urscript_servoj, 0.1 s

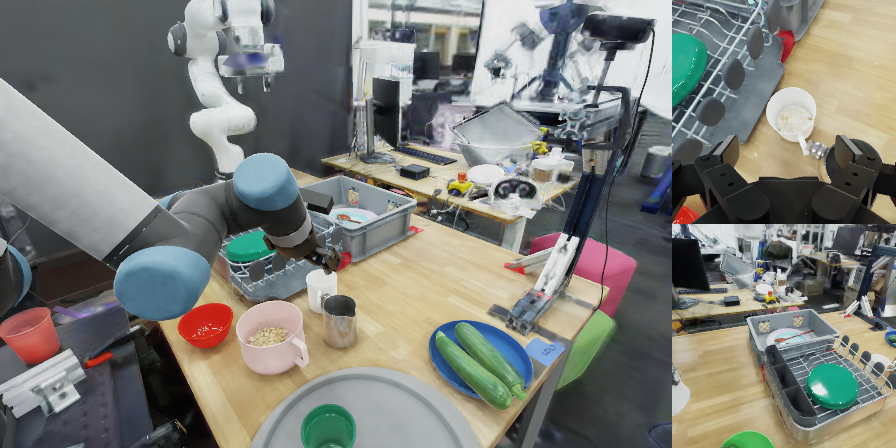R joints -213 -73 125 -153 -56 -55, 571 -47 164, 44 38 -82, 47 -87 -15, 85. Camera 260 -535 532, 56 70 -44, 77 -64 -4
servoj([-3.7144, -1.2721, 2.1777, -2.6709, -0.9848, -0.9629])
rq_move(0)

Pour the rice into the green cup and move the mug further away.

servoj([-3.7469, -1.1356, 2.2137, -2.8743, -0.8811, -1.1882])
